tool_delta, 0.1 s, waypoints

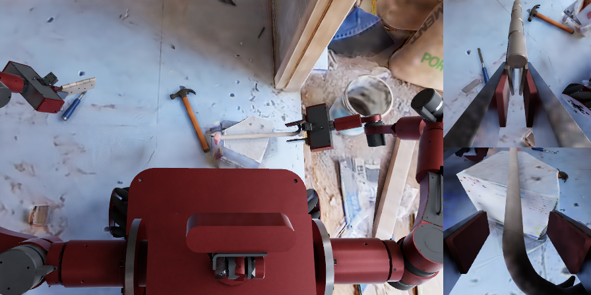R 330 1324 420, -86 52 -4, -4 0 100, 56. L -416 1087 457, 35 90 25, 71 -8 -70, 11. Camera 1479, 6 96 26, 100 -6 0

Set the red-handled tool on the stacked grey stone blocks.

R500500500500500501504 L499500500500500500489
